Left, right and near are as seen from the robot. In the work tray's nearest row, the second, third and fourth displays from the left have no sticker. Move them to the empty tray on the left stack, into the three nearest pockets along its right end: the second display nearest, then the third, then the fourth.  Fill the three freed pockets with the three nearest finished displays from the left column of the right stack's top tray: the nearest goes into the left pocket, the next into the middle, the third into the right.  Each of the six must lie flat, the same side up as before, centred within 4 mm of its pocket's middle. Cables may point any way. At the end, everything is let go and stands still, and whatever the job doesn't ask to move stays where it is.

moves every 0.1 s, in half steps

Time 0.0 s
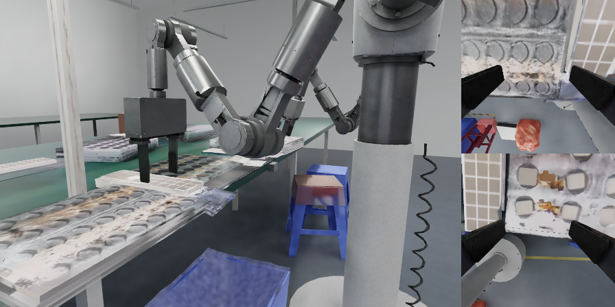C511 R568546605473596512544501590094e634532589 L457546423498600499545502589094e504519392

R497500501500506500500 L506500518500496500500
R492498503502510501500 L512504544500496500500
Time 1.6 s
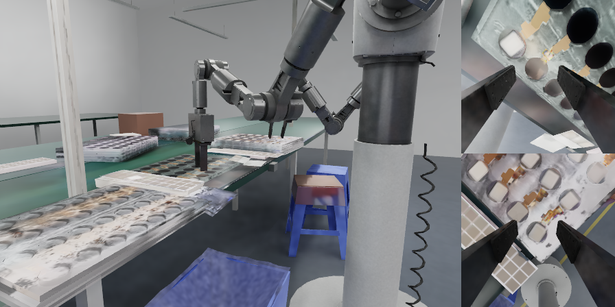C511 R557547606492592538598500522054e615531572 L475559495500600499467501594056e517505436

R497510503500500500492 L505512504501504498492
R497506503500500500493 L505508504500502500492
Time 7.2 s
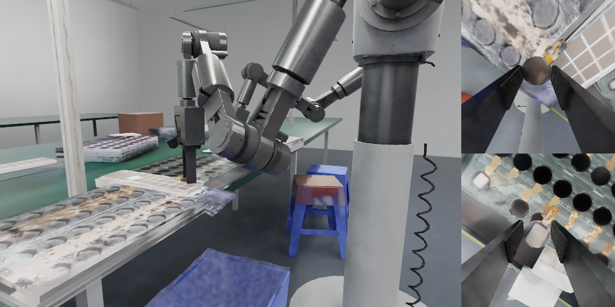C511 R490552515462592494484500599038e585513548 L473551429499600500471500596038e500518375

R426520396500472500500e444438462 L497512428
R435524411500480500500 L499518450
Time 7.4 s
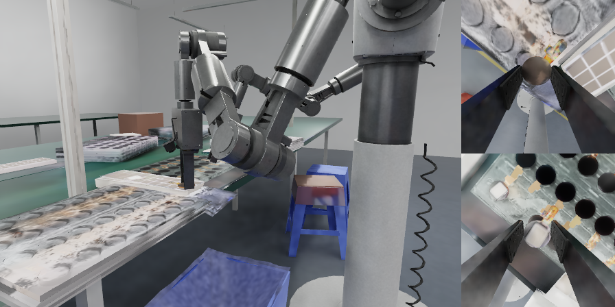C511 R482555505463592490475500597038e579506544 L473552422500600499471501596038e502519369

R444528421500486500500 L499524465
R462520445500492500500 L499520480
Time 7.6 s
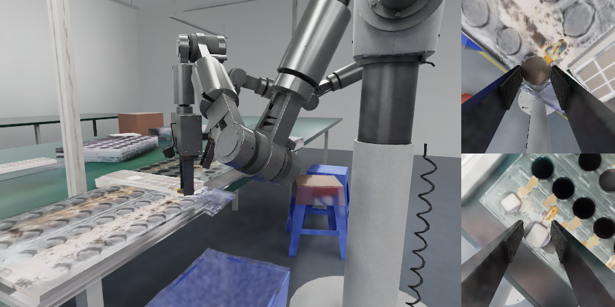C511 R477558497463592488471500596038e576501539 L473555419500600499472501596038e503520366

R480516470500496500500 L501516492
R492514488 L500514496
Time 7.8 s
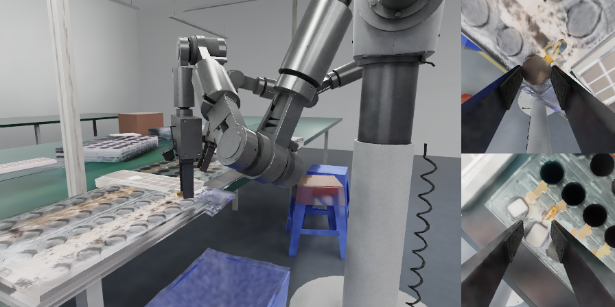C511 R476559494463592488469501595038e574499537 L473556419500600500472500596038e504520364

R499514497 L499514497
R500510500 L500510500
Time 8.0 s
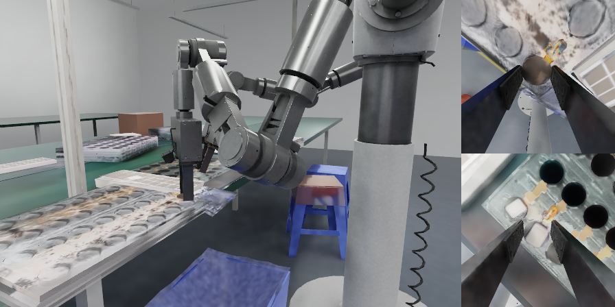C511 R475560494463592488469500595038e574499537 L473557419500600500471500596038e505521364

R500506500 L500508500e511510505
Le510508506
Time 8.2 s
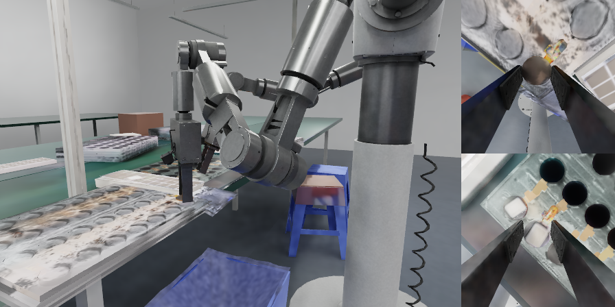C511 R475561494463592488469500595038e574499537 L473558418499600500472500596038e505521364

hold
hold
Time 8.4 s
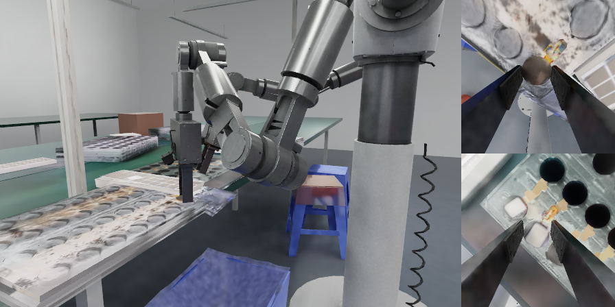C511 R475561494463592488469500595038e575499537 L473558418499600500471500596038e506522364

hold
R496506498 L503506499
R493510497 L503512497
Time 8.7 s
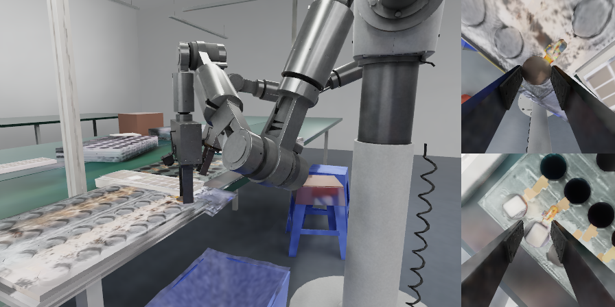C511 R475562494463592488469500595038e574499537 L473559418500600499471500596038e506522364

R494512500 L503514497
R494510500 L502514496
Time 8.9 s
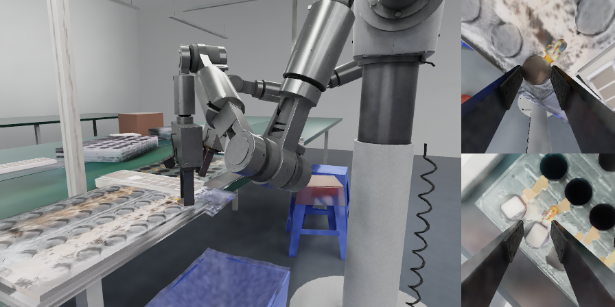C511 R474564494463592488469500595038e574498538 L473560418500600500471500596038e507523363

R498506499 L501508498
R498502499
